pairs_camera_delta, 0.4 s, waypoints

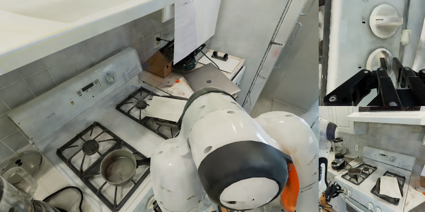R -10 440 765, -44 -8 89, 55 76 34, 13. Camera 786, -1 -71 -71

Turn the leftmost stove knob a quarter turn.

position x=+0 y=-2 z=+1 grip=+16
